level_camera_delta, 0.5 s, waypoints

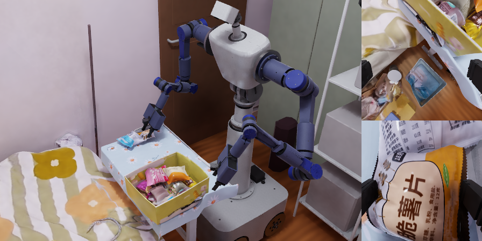R -196 1266 1734, -45 86 -23, -47 0 89, 68. L 144 1102 1164, -42 91 4, 10 0 99, 82. Camera 1315, 0 56 83, 100 0 0

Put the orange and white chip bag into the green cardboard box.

R501510500500500500496 L498500502500500500501
